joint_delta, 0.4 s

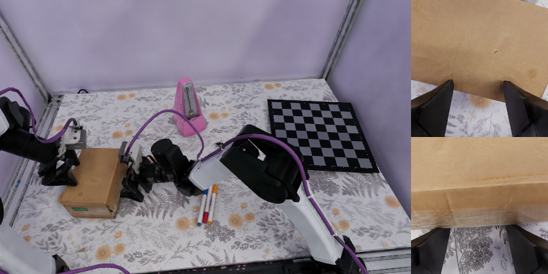R joints 53 132 73 40 -27 -7, 287 203 38, 15 95 -27, 99 -16 -2, 70. L joints 17 96 73 -73 36 100, 290 320 113, 9 -59 -80, -99 -15 0, 59. Camera -125 -4 717, 64 -5 -77, -8 -100 -1

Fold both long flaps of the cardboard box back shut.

R479339416366503462501 L491508491521484492501
